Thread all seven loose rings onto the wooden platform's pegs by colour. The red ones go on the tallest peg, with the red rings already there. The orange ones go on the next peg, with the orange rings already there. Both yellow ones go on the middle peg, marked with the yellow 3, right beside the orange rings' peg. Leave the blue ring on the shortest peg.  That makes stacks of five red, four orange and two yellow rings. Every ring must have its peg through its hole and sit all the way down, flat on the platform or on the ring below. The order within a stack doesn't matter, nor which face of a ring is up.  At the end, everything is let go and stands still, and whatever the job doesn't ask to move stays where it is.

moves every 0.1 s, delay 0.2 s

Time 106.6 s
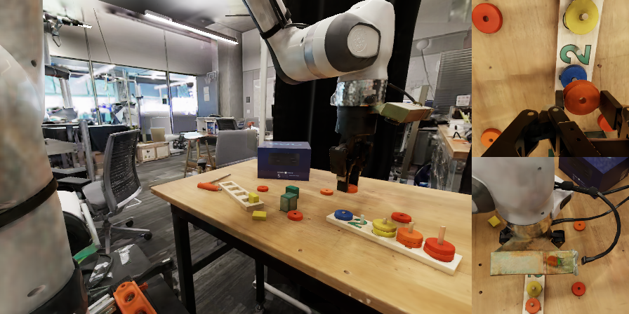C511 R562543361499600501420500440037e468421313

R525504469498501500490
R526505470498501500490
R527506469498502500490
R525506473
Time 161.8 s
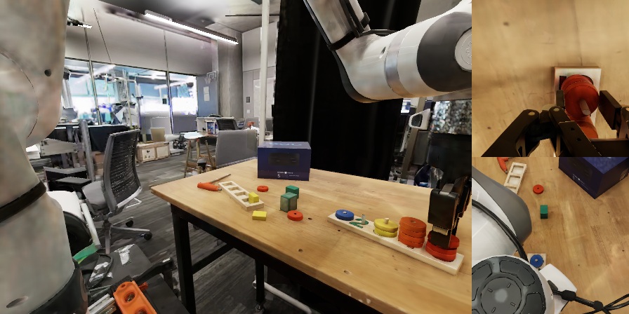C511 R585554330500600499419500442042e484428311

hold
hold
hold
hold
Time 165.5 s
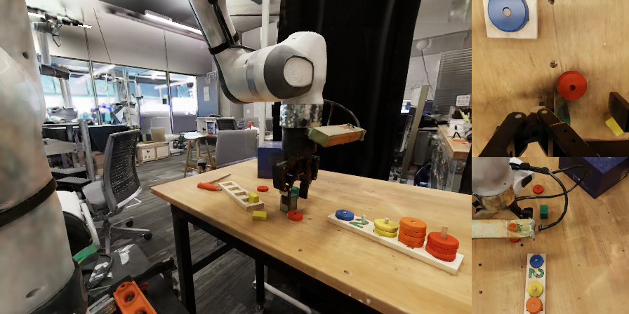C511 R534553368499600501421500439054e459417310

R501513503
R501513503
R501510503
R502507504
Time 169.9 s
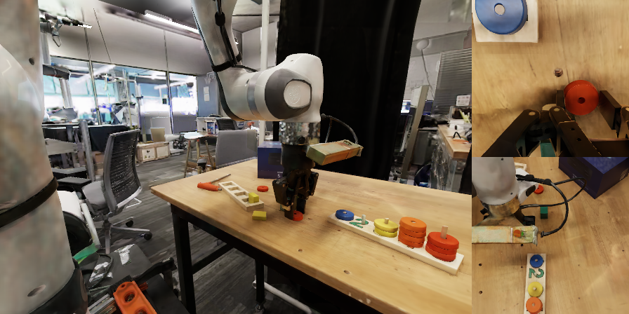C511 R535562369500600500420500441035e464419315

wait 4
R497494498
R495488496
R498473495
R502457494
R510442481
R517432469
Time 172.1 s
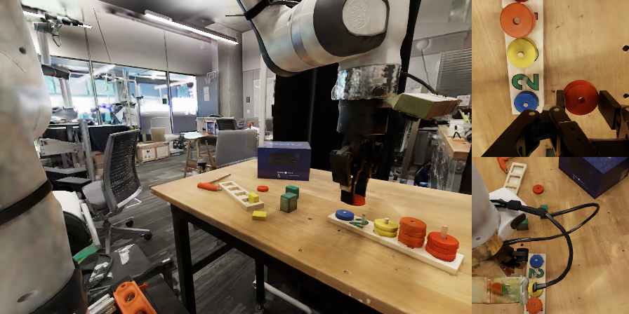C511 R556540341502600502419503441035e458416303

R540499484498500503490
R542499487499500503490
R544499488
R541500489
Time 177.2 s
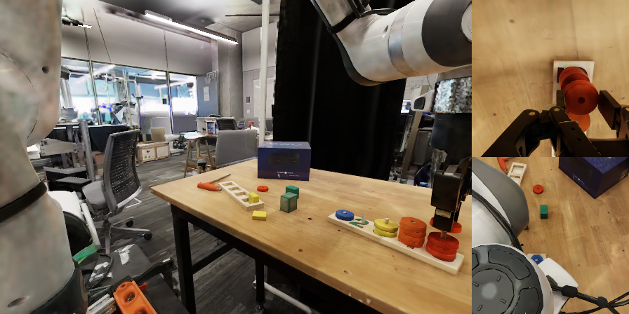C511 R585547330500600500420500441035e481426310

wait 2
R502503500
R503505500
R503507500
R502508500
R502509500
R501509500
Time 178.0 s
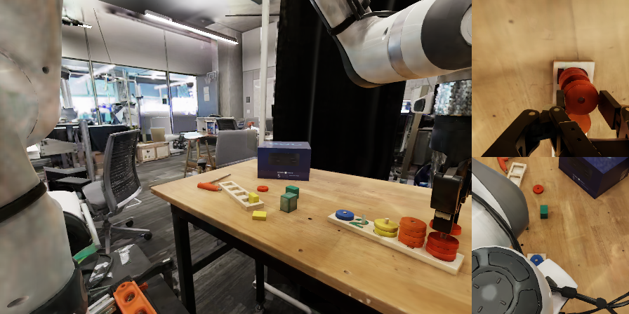C511 R585548330500600500419500441035e481426310

R501509500
R500508500
R500506500500500500518
R500504500500500500518
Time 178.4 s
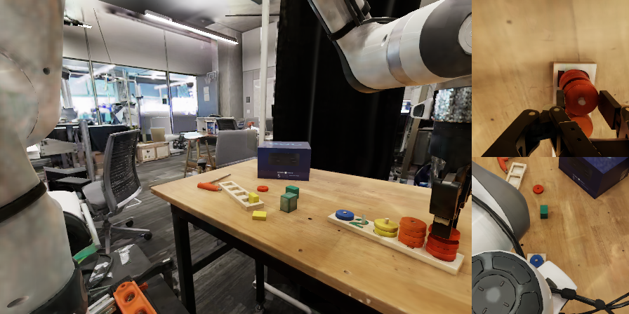C511 R585550330500600500419500441035e482427310

R501502500500500500518
R501501500500499500512
hold
hold
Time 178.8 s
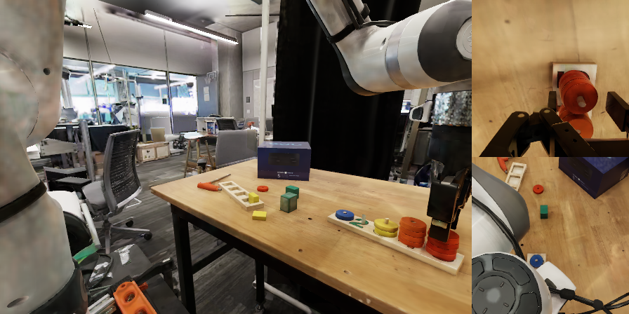C511 R584551330500600500419500441053e482427310

hold
hold
hold
hold
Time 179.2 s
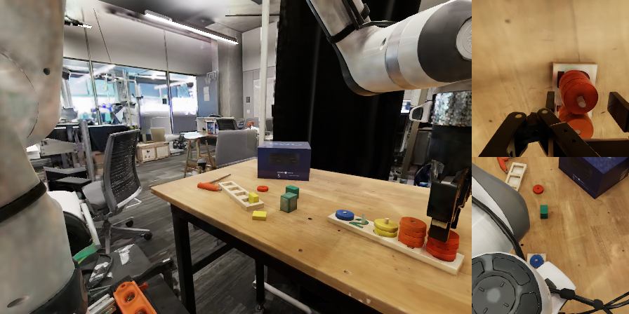C511 R584551330500600500419500441053e482427310

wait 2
R497494502
R493488504
R486483516
R480478527
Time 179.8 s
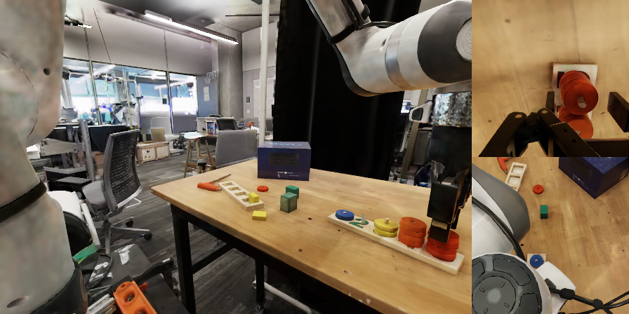C511 R584551330500600501420500440053e481426311

R479480525
R471484528
R465488528498502502500
R460491530497502502500
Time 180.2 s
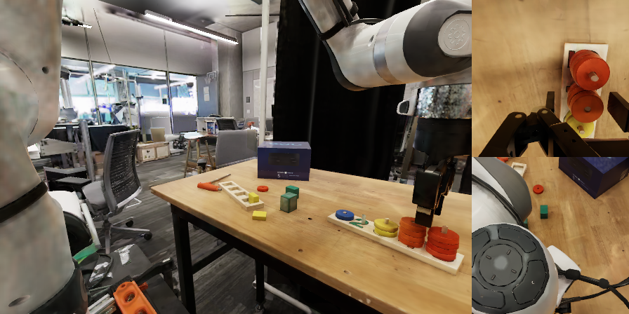C511 R582547338501600502421502439053e479425311

R467492521497502501500
R466492522497502501500
R466492523498502500500
R464493527498502500500
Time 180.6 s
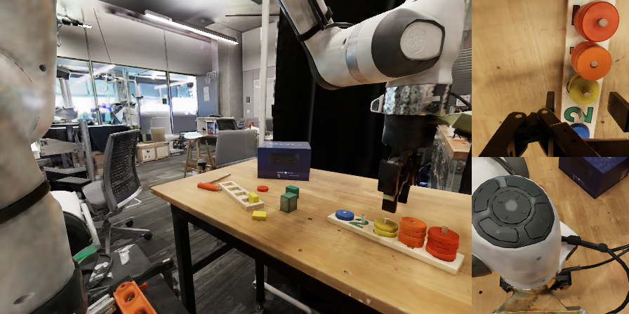C511 R574547349500600502421501439053e475424313

R470493520498502500500
R470493521497502499500
R470494523497502499500
R467494528498502499500
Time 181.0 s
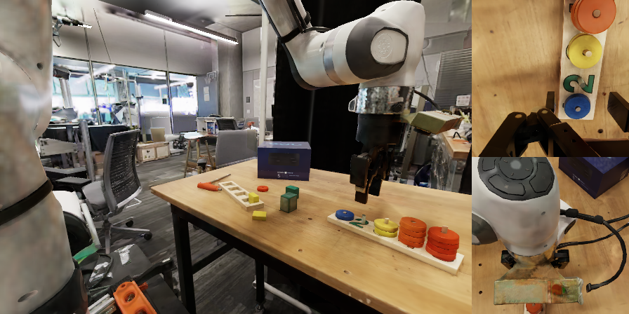C511 R567546357499600502420500439053e473423314

R473494521498502498500
R472494521498502498500
R471494522498502498500
R468494527498502498500
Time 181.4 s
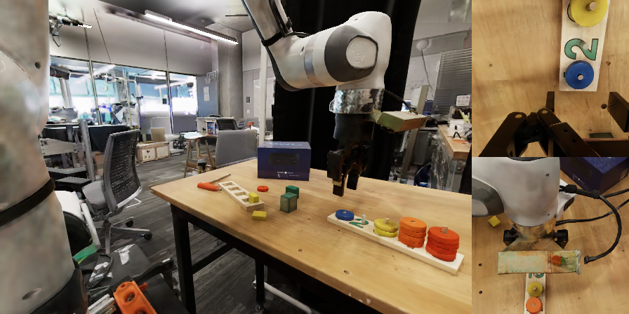C511 R560546367499600502420500439053e470422315

R474494520498502498500
R473494521498502498500
R472494522498502498500
R469495526498502498500
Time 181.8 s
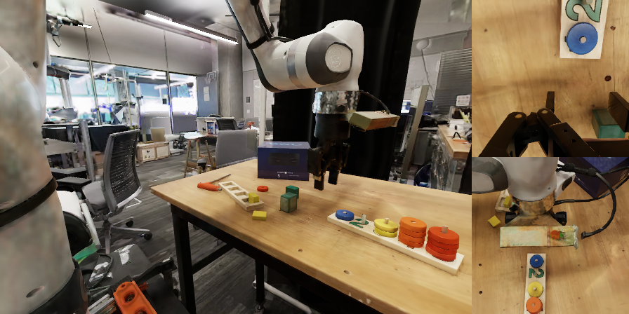C511 R553546376499600502420500440053e468421316

R475495519498501498500
R474495521498501498500
R473495522498502498500
R471495527498502498500
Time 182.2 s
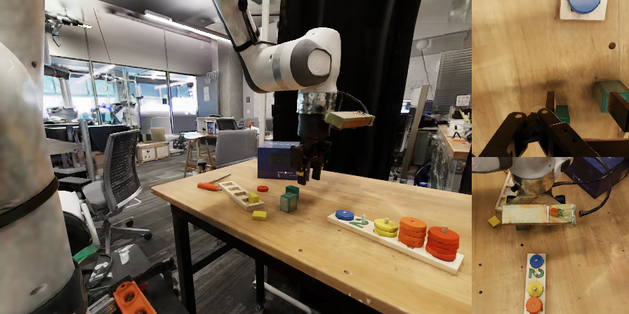C511 R545546385498600502421500439053e466421318

R477495519498502498500
R477495521498502498500
R477495523498502498500
R474495529497502498500
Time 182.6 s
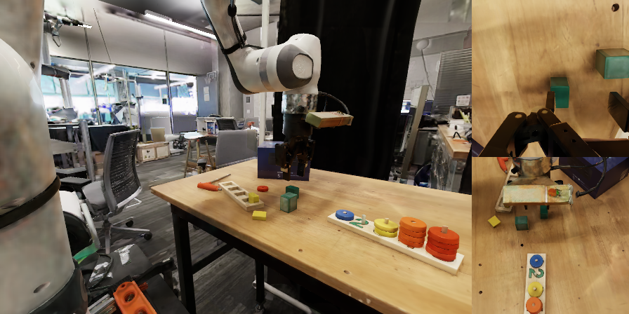C511 R538546394498600502420500440053e465421320

R480495523497502498500
R480498525497502498500
R480502527497502498500
R478505531497502498500
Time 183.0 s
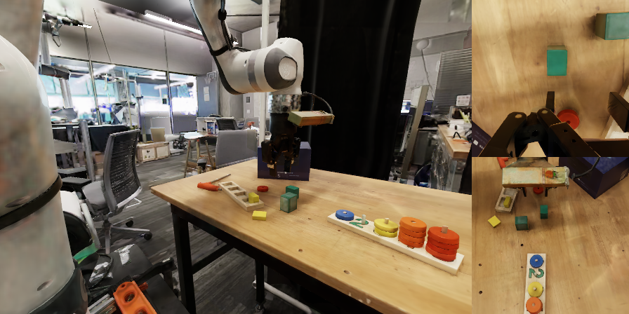C511 R530545402499600502420500440053e463421322

R484505525497501499500
R488512521498501499500
R493516516498502498500
R495519514498502498500
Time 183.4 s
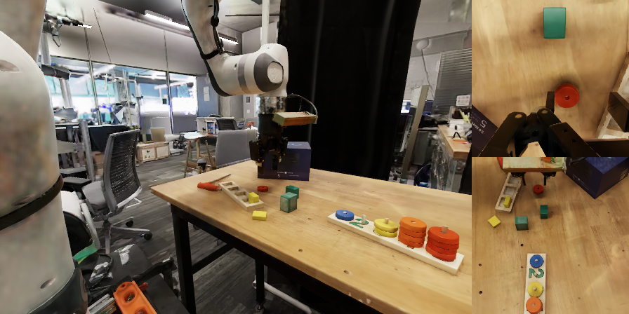C511 R523547411498600502420500439053e463423325

R495518513498502498500
R496516513498502498500
R499509509498501498500
R501508506498501498500
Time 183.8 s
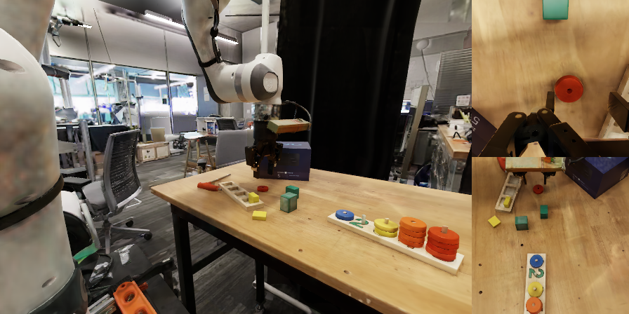C511 R520552414498600502420500440053e464424328

R502507504498501498500
R502508503498502498500
R502510503498502498500
R501510503498501497500
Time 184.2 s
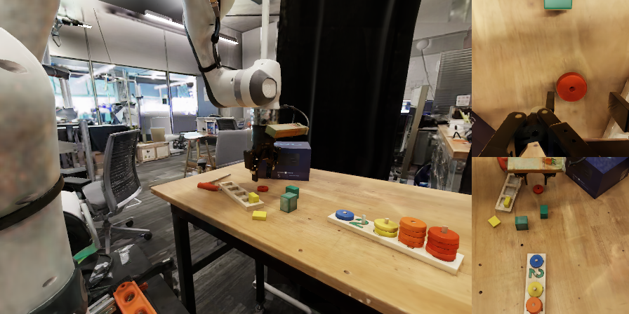C511 R520555415498600502420499440053e465425330

R501510503498501497500
R501506502498501498500
R501503502498501498500
R502501501498501498500
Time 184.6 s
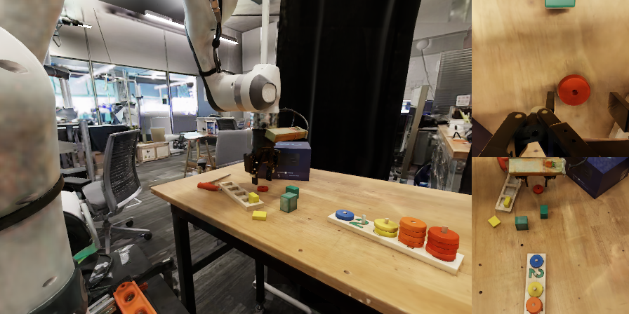C511 R520557415498600502420499440053e466426331

R502500502498501498500
R502500501498501498500
R502500501498501498500
R501500501498501498500
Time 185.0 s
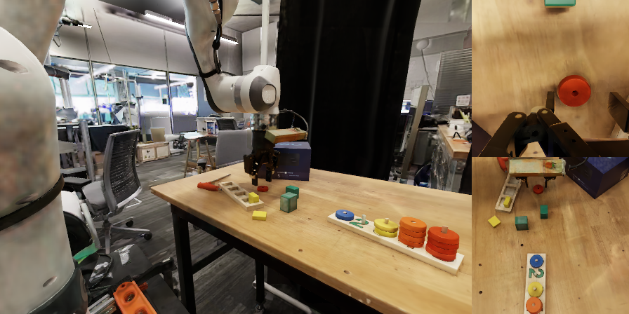C511 R520558416499600501420500440053e466427332

hold
hold
R502500498
R502500497
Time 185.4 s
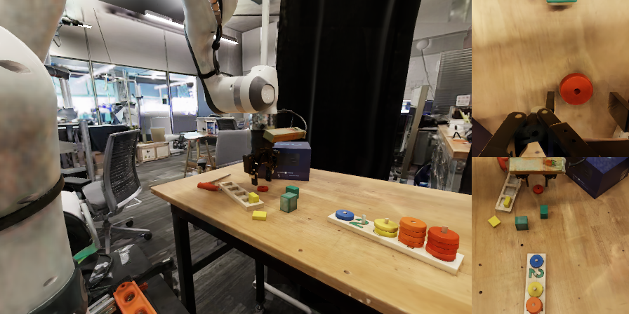C511 R520558416500600500420500440053e466427332

R501500498
hold
hold
hold
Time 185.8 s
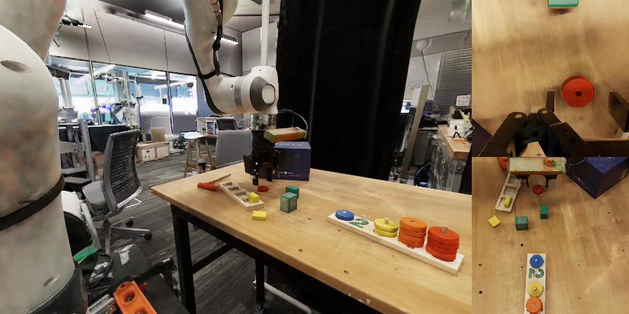C511 R521558416500600500420500441053e466427332

hold
hold
hold
R500503499
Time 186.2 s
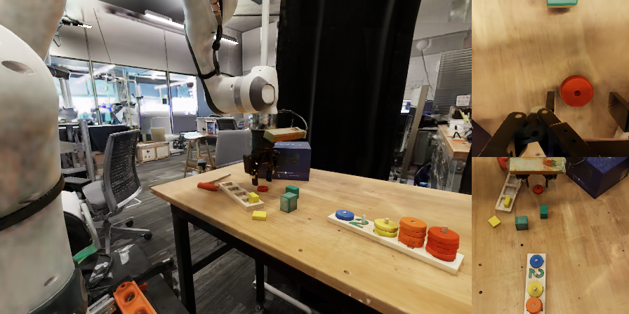C511 R520558416500600500420500440053e466427332

R500506500
R500508500
R500510500
R501511501
R502509502
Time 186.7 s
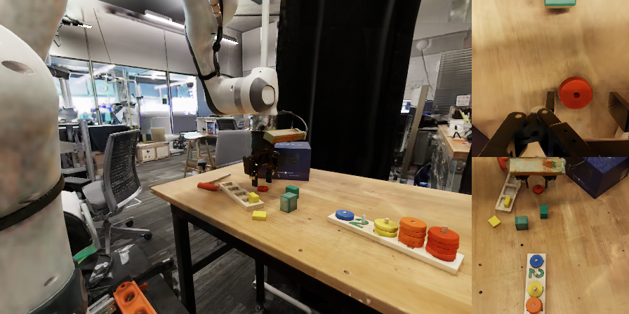C511 R520559415499600499420499440053e467427333

R502506503
R503504504
R503502504
R503501504
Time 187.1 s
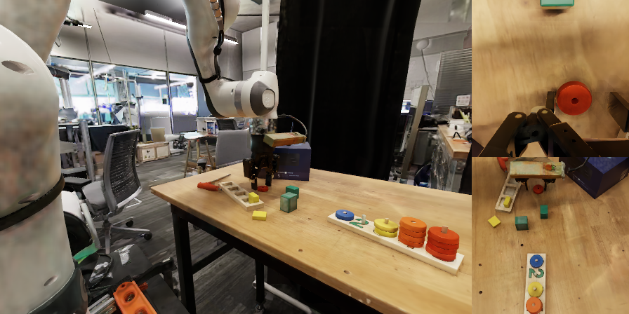C511 R519561415499600498420498440053e467428334

R503501504
R502501503
R501502501
hold
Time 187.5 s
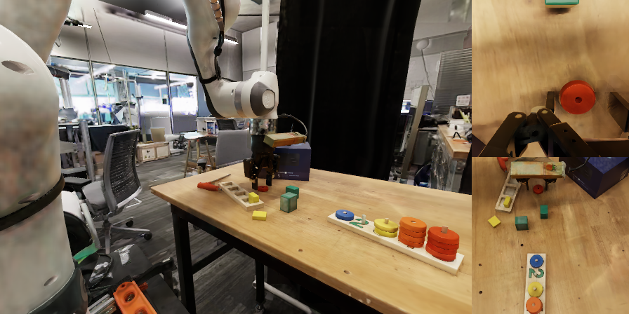C511 R520561416500600499420500440053e468428334

hold
hold
hold
hold
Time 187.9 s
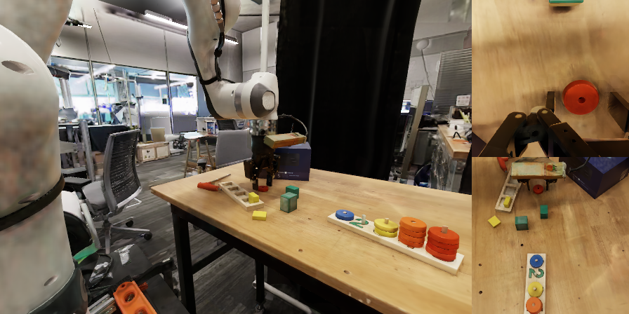C511 R520562416500600500420500440053e468429334

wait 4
R499499499500500500460
R499499499500500500460
R499498500500500500460
R499498500500500500460
R499498500500500500464
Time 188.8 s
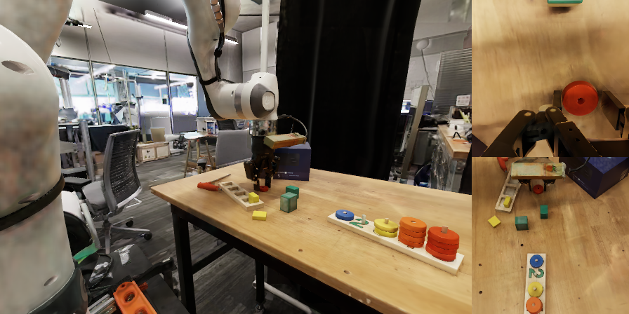C511 R520562416500600500420500440036e468429334

R499498500500500500464
R499498500500500500464
hold
hold
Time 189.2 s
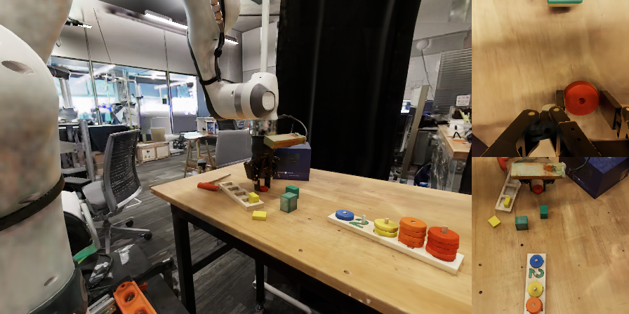C511 R520562416500600500420500440036e468428334

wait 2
R498493497
R497488495
R500473494
R503461494
R511449483
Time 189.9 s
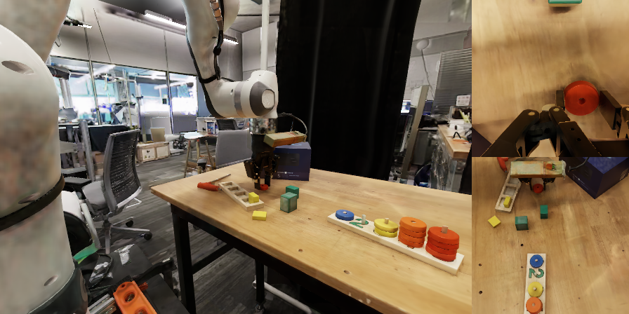C511 R520559416501600501420501440036e466427332

R519442472
R526454463
R528469458
R527485456
